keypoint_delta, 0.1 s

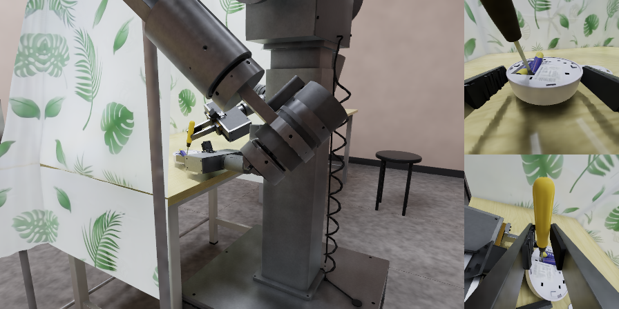R -121 165 941, -86 36 -37, -51 -45 74, 19. L -130 245 976, -67 9 74, 74 3 67, 93. Camera 278, 0 24 97, 100 0 0

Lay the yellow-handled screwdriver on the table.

R499499501493494511507506491 L500500500490500491510500509
